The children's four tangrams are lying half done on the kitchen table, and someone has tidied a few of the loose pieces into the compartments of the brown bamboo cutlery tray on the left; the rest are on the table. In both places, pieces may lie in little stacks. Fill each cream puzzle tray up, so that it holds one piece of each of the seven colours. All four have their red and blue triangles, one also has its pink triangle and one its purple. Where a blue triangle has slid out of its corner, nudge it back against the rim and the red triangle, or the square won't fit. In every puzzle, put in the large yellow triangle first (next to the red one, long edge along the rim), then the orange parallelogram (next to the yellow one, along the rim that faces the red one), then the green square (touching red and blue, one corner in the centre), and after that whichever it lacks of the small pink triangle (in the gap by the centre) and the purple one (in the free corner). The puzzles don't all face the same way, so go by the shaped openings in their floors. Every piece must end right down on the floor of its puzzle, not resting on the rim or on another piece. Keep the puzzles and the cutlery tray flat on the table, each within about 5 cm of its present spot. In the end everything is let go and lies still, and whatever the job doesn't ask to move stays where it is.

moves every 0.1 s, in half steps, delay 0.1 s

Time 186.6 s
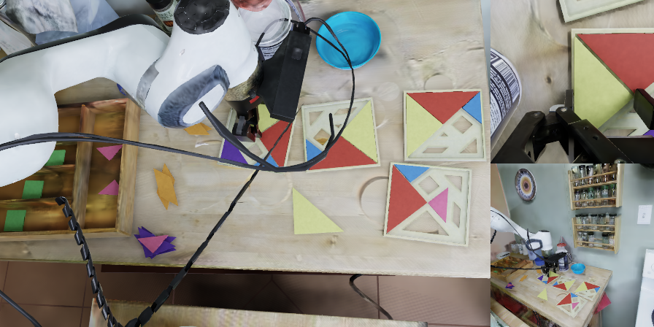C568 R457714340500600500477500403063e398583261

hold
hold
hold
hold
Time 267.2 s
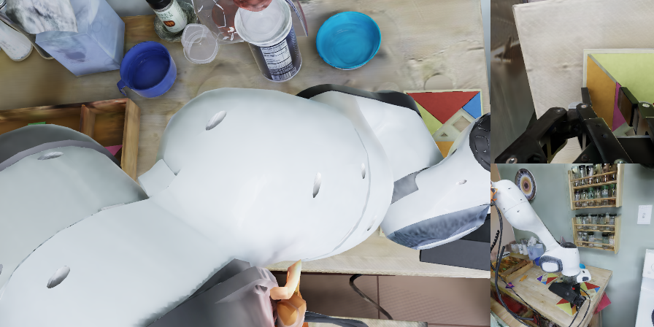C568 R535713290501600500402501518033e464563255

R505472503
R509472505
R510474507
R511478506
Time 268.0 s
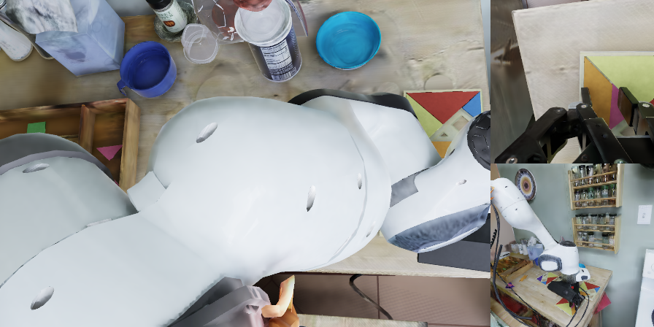C568 R535711290500600499402501517033e463562253

R510488507
R508492507
R506498506
R504502502
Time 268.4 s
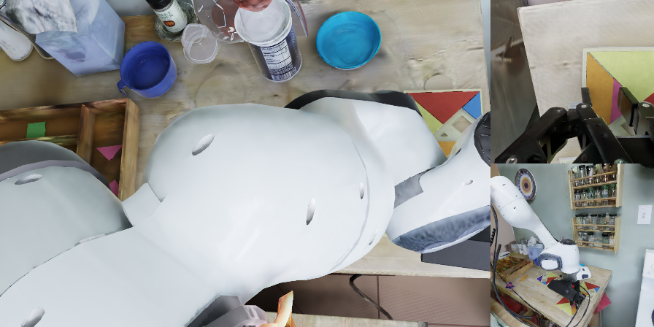C568 R536709290500600501402500518033e463561251

R502504501
R503504499
R503504499
R503504499
R503504499
R503504499
R503504499
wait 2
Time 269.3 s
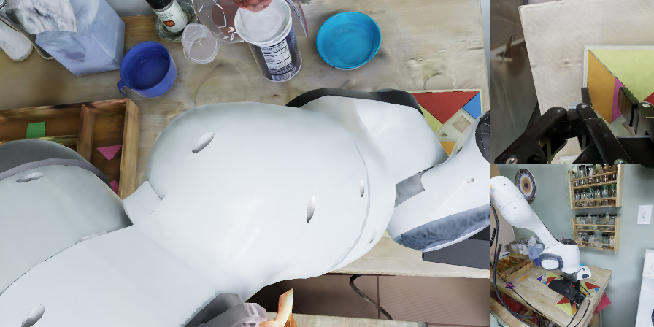C568 R536709290500600500402500518033e463561251

hold
hold
hold
hold
R504496497500500500466
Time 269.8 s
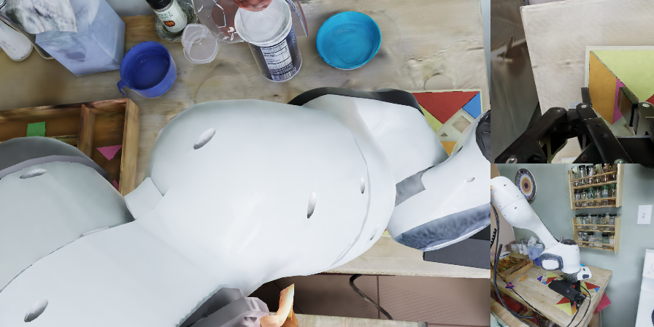C568 R536710290501600500402501517033e463562252

R509492491500500500466
R515494485500500500469
R519498481500500500479
R520500479499500502488
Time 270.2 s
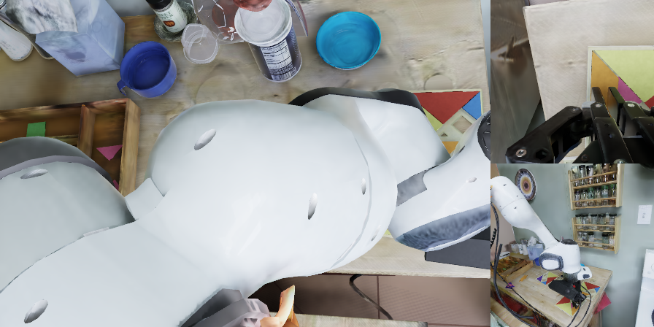C568 R537709290501600500402501518007e463562252

R521504477
R518504483
R518506483
R515506485
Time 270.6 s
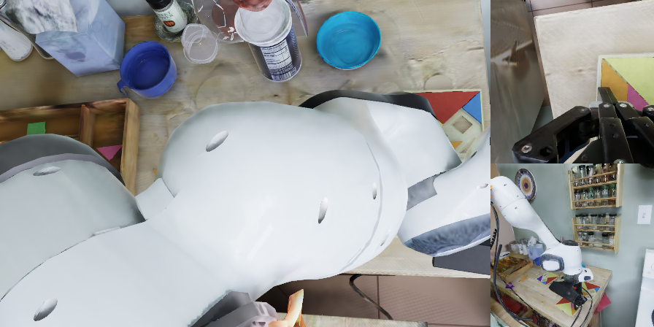C568 R539709287501600499402501519000e464562252

R514506487
R509506491
R506504497
hold
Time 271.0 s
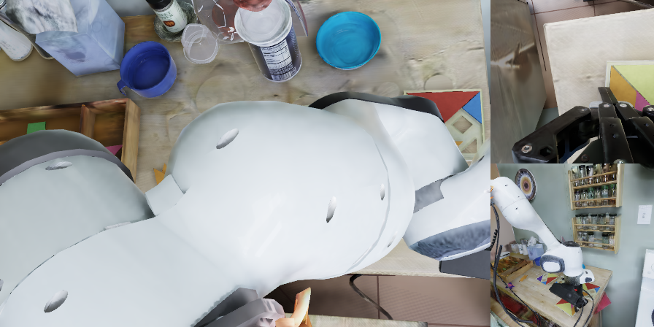C568 R541710286501600498402501519000e465562253

hold
hold
hold
hold
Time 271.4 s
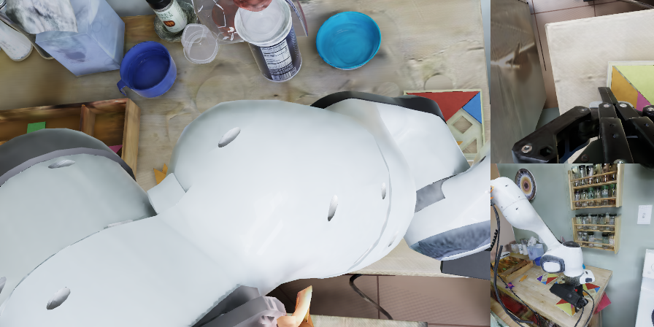C568 R541710286501600498402501518000e465563253

hold
hold
hold
hold
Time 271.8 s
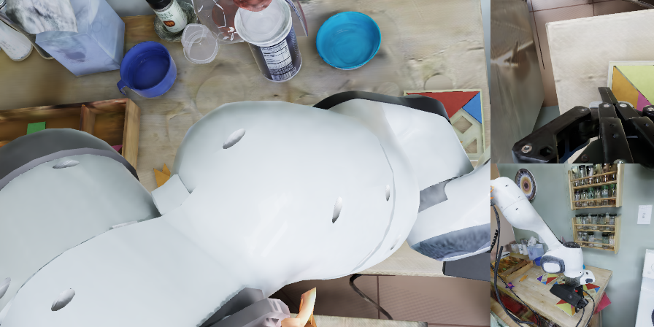C568 R541710286500600499402500518000e466563253

hold
R498506499
R498512499
R499514497
R501514498
R505510498
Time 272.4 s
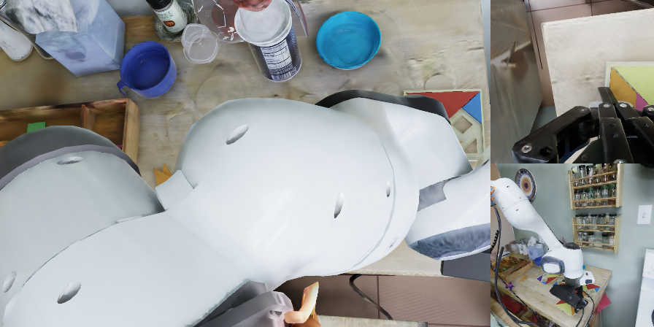C568 R541712286499600500402499518000e466563254

R507506499
R507502499
R506500501
R504500500
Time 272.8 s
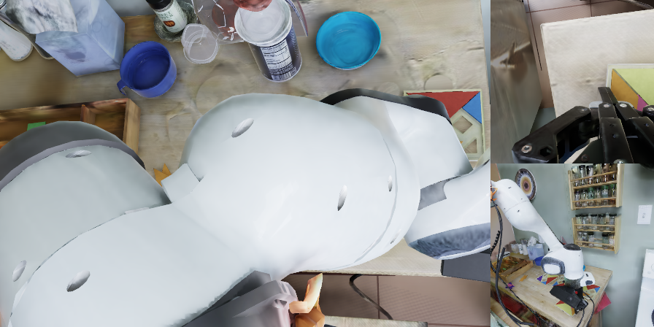C568 R541713286499600499402499518000e466564255

R504500500
R504500500
hold
hold
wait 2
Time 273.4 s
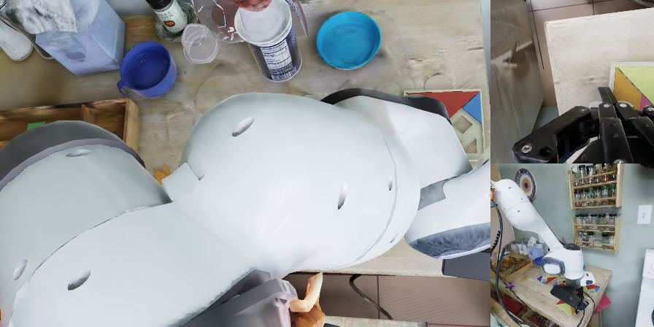C568 R541713286500600499402500518000e467564255

hold
R496500498
R494500499
R492500498
R491500500
R491500500
R488498501
R488498501
R487498502
R487498502
R488498501
R488498501
R490500501
R490500501
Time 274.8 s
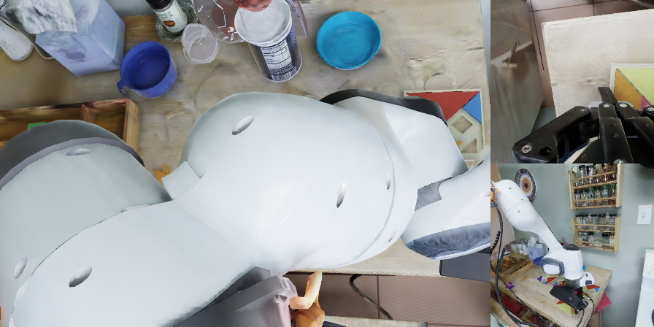C568 R541713286500600499401500517000e466564255

R492500502
R494498503
R494498503
R495498502
R495498502
R496498503
R496496503
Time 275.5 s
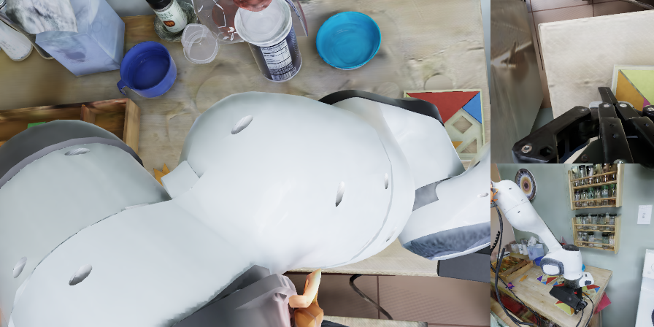C568 R540714286500600499401500517000e466564255

R496496503
R497496501
hold
hold
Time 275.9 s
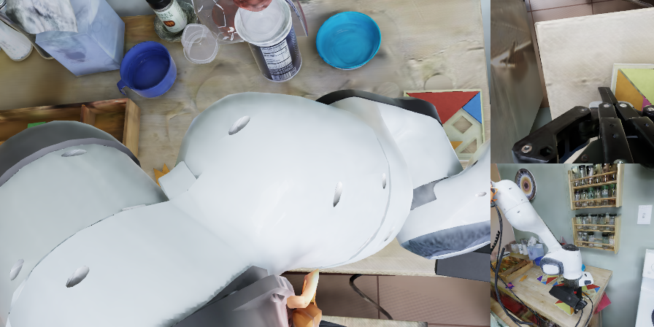C568 R539714286500600499402500517000e466564255

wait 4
R501498498
R501496498
R501490498
R501484498
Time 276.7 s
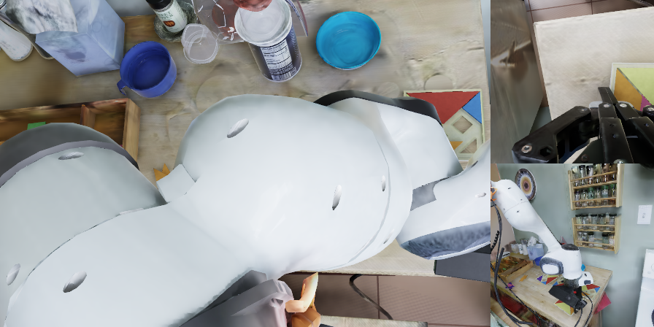C568 R539713286500600500402500518000e466563254

R499480497
R497480496
R495484497
R495490497
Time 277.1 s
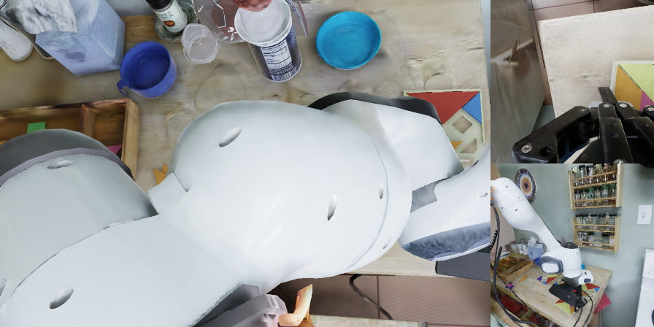C568 R540711286501600500402501518000e465562253

R495494497
R496496495
R496498495
R496498495
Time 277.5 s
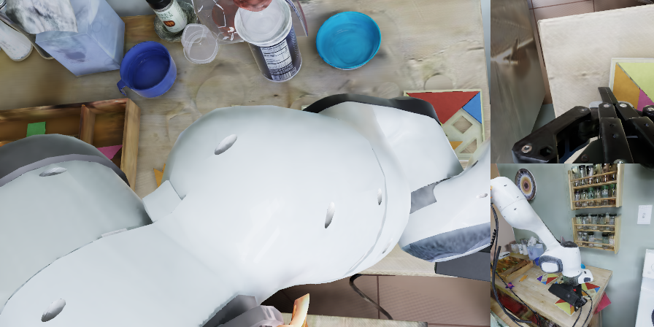C568 R540710286501600501402501518000e465562252

R496498495
hold
hold
hold
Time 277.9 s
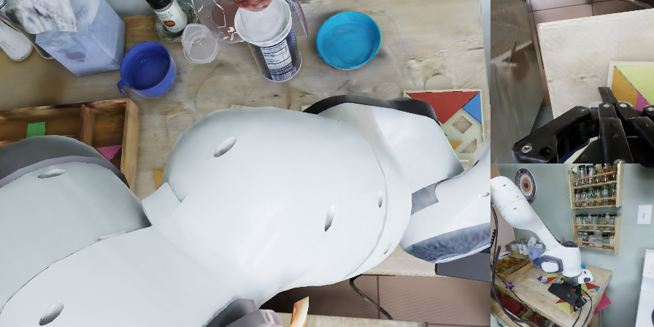C568 R539710286500600500402500518000e465562252

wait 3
R501498503
R501494503500502500500
R501500503
R501506503500504500500
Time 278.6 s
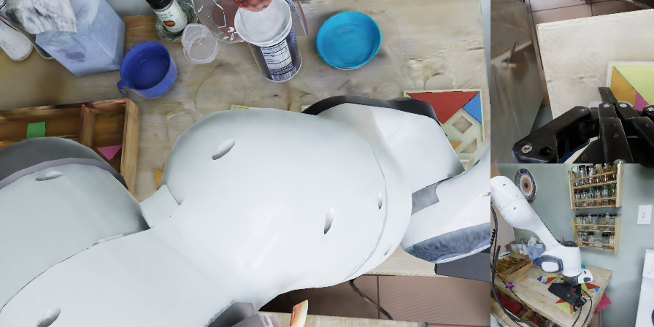C568 R539710286500600499402500518000e465562251

R501506503
R501506503
R501506503
R501506503
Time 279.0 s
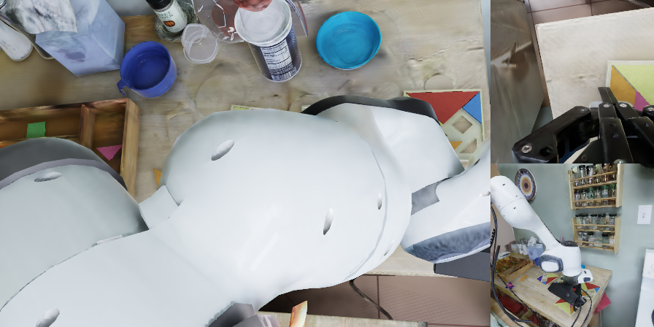C568 R539710286500600499402500519000e465562251

R501506503
R501506503
R501506503
R501506503
R501506503
R503506504
R505504503
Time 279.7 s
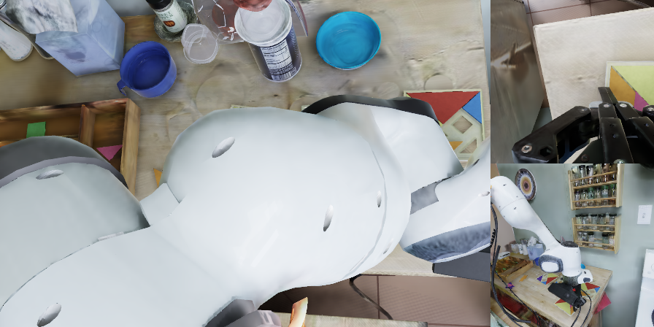C568 R539710286500600499402500520000e465562252

R505500503
R506500501
R504498500
hold
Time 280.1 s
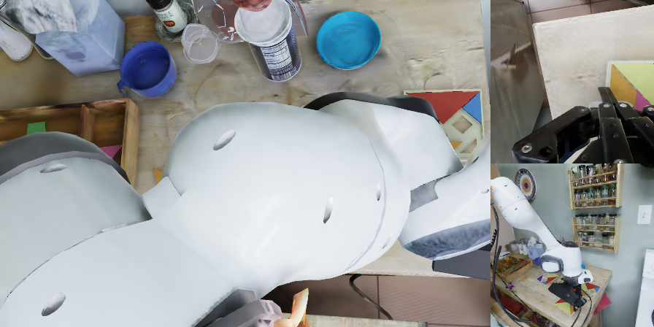C568 R539711286500600499402500520000e465562253

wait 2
R501506498
R501512498
R501514498
R503514499
R505510498
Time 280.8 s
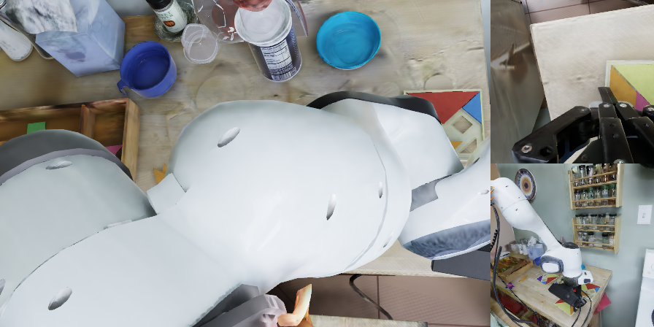C568 R538712286499600499402499521000e465563253

R507506499
R507504499
R506502501
R504502500
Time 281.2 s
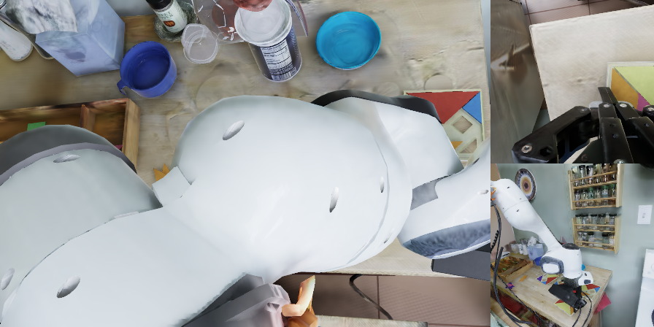C568 R539713286499600499402499521000e466563254

hold
hold
hold
hold
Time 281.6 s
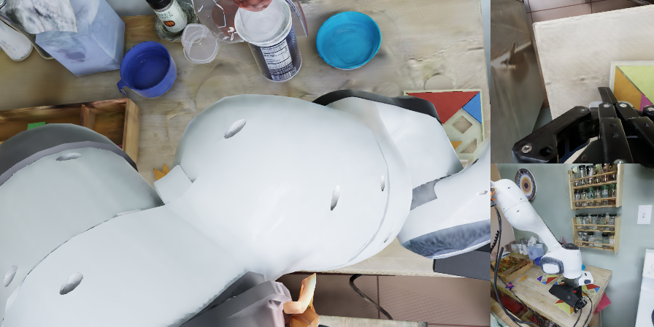C568 R539713286500600499402500520000e466563254

hold
R497500501
R496500500
R493500501
R493498501
R491498500
R489498499
R488498501
R487498500
R487498500
R488498501
R488500501
R488500501
R488500501
R490502501
R491500500
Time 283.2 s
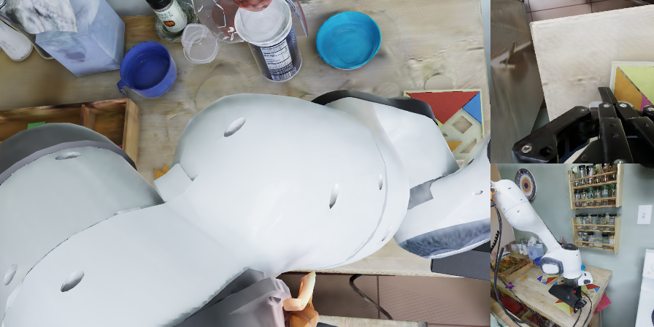C568 R539713286500600499402500519000e466563255

R493500501
R493498501
R495498502
R495498502
R495498502
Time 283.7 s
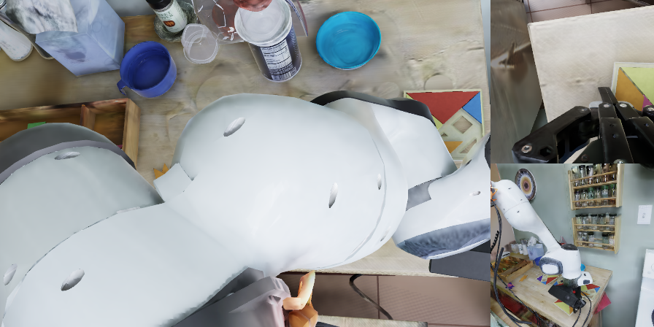C568 R538714286500600499402500519000e466563255

R496498503
R497496501
hold
hold
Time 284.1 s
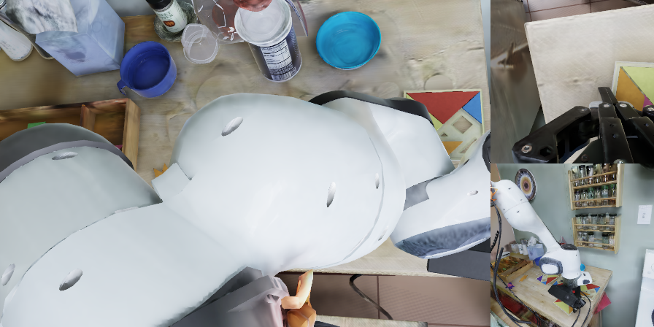C568 R537714287500600499402500519000e465563255

hold
hold
hold
hold
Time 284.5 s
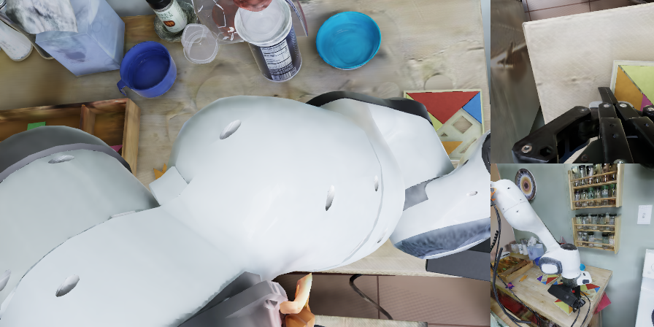C568 R537713287500600500402500520000e465563254

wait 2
R502496496
R502492496
R501486498
R500482500
R498480499
R496484498
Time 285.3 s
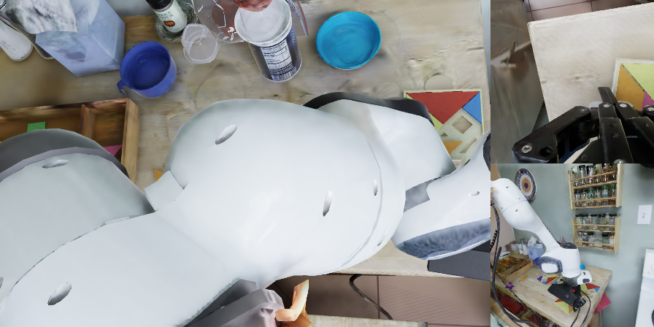C568 R538712287501600500402501520000e465562253

R493490496
R493494496
R493498496
R495498497
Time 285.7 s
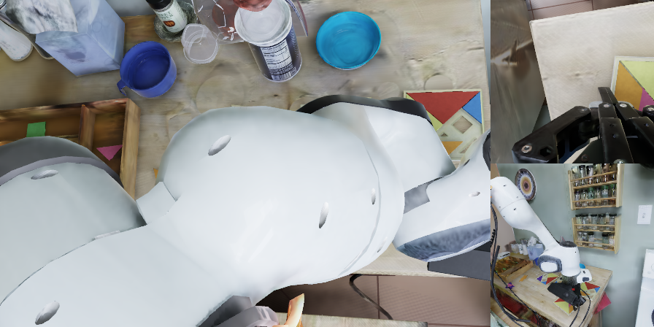C568 R538710287501600500402501520000e464562252

R496498495
R496498498
hold
hold
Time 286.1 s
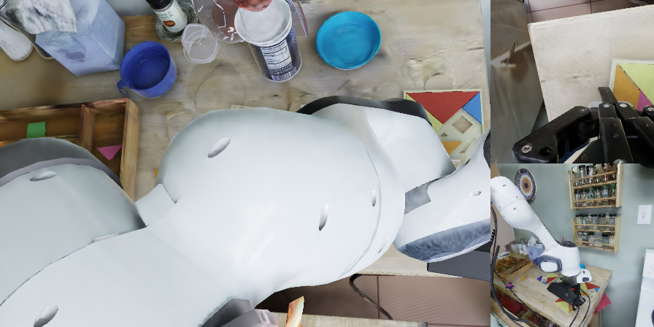C568 R537710286500600500402501520000e464561251

hold
hold
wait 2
R502494496500496500500
R499490493500492500500
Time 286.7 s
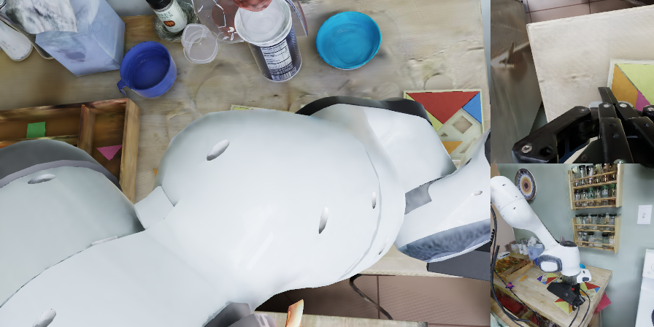C568 R537710286500600499402500519000e464561251

R494490490501478498500
R491492488503464499500
R487496486502452501500
R487500482502446501500
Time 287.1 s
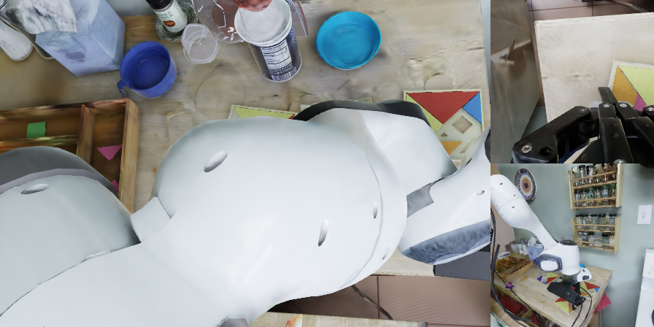C568 R537709286500600499400501510000e464561249

R490502481502442501500
R490502481504440500500
R490502485504438500500
R489502487504438500500
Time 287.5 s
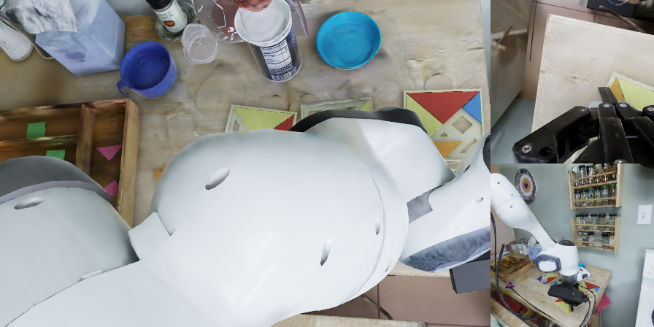C568 R536709283500600498401499483000e464560247

R491502491505438498500
R491504491505438498500
R494504490505440496500
R494504490505440496500
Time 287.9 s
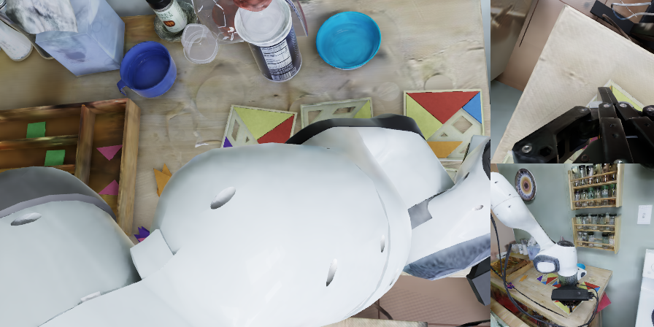C568 R535709282499600498411498455000e465559245

R494504490505438496500
R492504489505438498500
R492504489505438498500
R495504488506438497500
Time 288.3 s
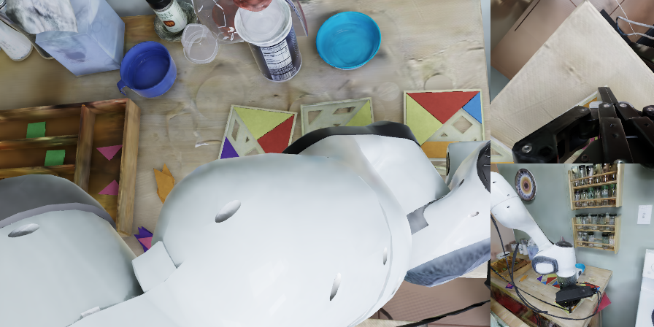C568 R534709281499600498427498432000e465559244

R495504488506438497500
R493504487505438496500
R491504486505440496500
R491504488505440496500
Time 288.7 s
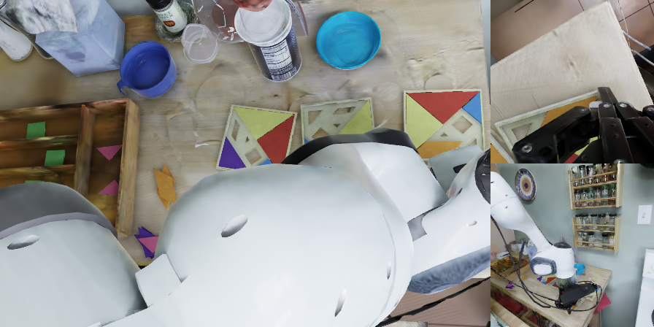C568 R533710279499600498449498414000e465558243

R489504487505448498500
R490504485505458498500
R494504490506472497500
R497502494505482496500
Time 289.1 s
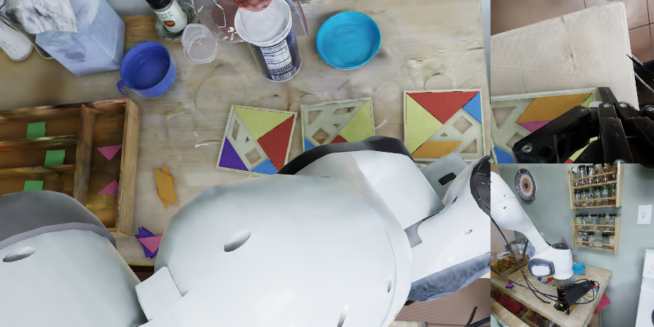C568 R532710277499600498470498405000e465558241

R497502496505488496500
R496502498504492497500
R498502499504494497500
R499502497504494497500
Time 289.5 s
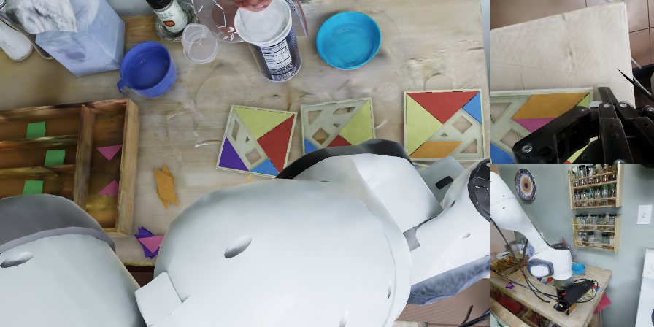C568 R532710277499600498474498404000e465558241

R499502497504496497500
hold
hold
hold
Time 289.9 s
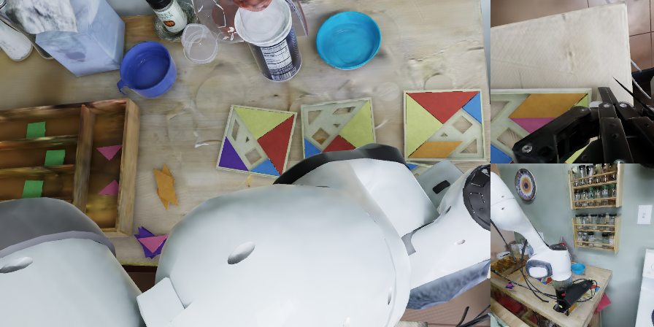C568 R532711276500600500476500403000e465558240

hold
hold
hold
hold
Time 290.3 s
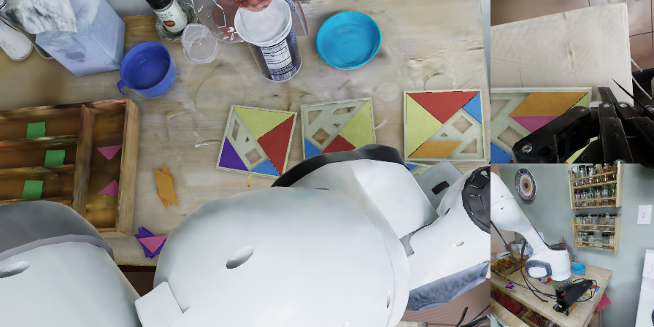C568 R532710276500600500476500403000e465558240

hold
R499506502
R496512503
R498512504
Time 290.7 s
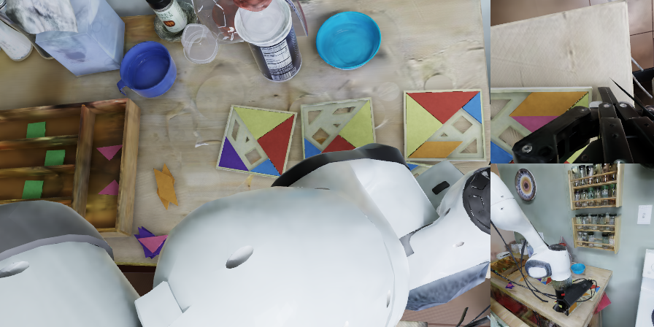C568 R531710277500600501476501403000e465558240

R500514500
R504516497
R505516496
R505514496
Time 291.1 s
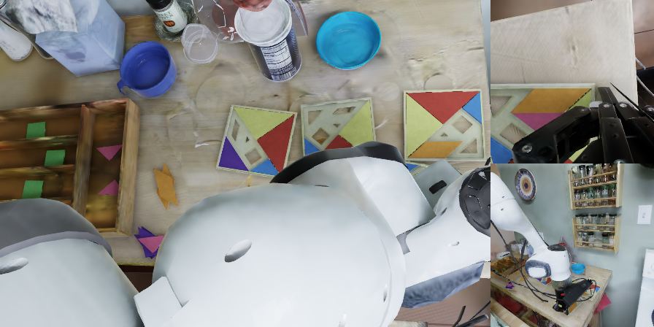C568 R530711277500600502476501403000e465558240

R505512496
R505510496
R506510497
R506510497
R505510498
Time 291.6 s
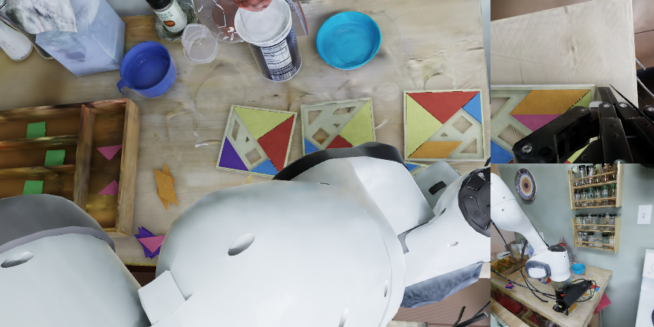C568 R530712277500600501476501403000e466558241

R505506498
R504504500
R505500503
R504498505
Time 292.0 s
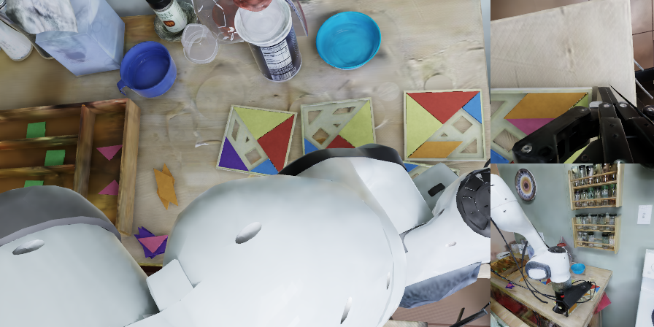C568 R531713276500600500476500403000e466558242

R504498505
hold
hold
hold
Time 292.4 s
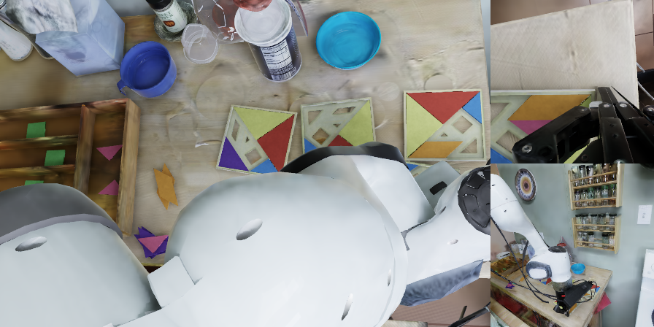C568 R531713277501600500476500403000e466559243

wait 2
R499500502
R500500504
R500500504
R501500507
R502500505
R502500505
R500500504
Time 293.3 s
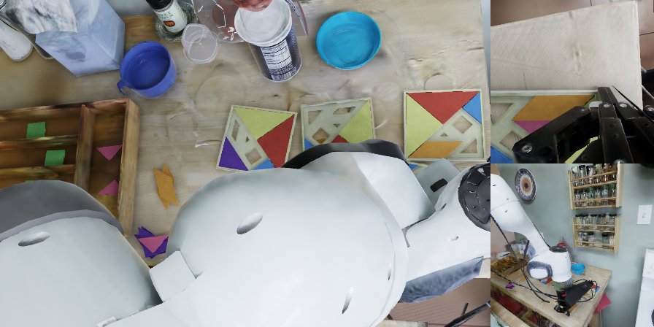C568 R532713278501600500476501403000e466559243

R498500504
hold
R497502501
hold
R497504501
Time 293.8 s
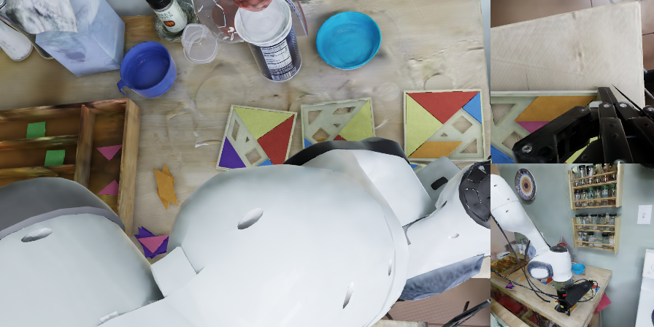C568 R532713279501600500476501403000e467559244

R497504501
R498504499
R498504499
R498504499
